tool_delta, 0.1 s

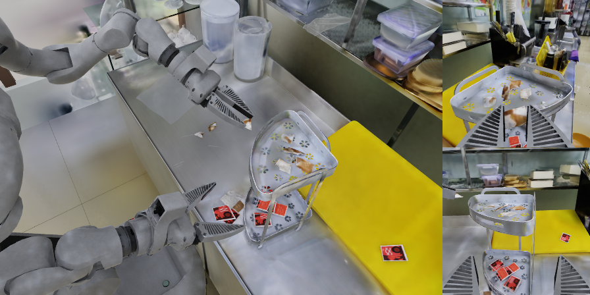R 12 665 359, 78 38 50, 53 3 -85, 119. L 62 595 582, 77 42 -49, -53 -2 -85, 34. Camera 983, 0 78 63, 100 0 0

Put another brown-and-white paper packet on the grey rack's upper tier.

L536495559499497503496
